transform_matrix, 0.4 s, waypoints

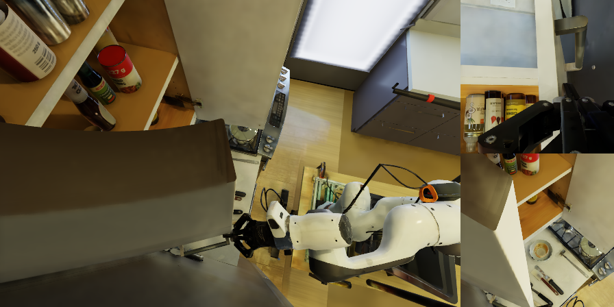R 516 245 617, 79 24 -56, -27 96 4, 0. Camera 506 251 1352, 9 -35 -93, -97 -25 0
matrix: -0.548 -0.265 0.793 0.516 -0.118 0.963 0.241 0.245 -0.828 0.039 -0.559 0.617; gripper: 0.000

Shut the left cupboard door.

matrix: -0.561 -0.230 0.795 0.600 -0.134 0.973 0.187 0.172 -0.817 -0.001 -0.577 0.609
